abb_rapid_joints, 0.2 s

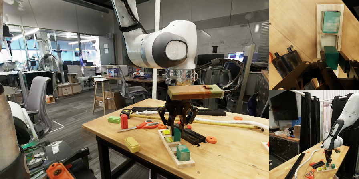R joints -7 12 2 -144 3 157 -63, 463 -44 68, 0 1 -100, -82 58 1, 24. Camera 61 -304 315, 63 75 -20, 76 -65 -3
MoveAbsJ [-7.2,12.0,1.5,-144.4,2.7,156.6,-62.9], vmax, fine, tool0;
g_MoveTo 23.7;

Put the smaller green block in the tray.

MoveAbsJ [-6.8,13.7,0.9,-145.7,1.1,159.6,-63.2], vmax, fine, tool0;
g_MoveTo 0.5;
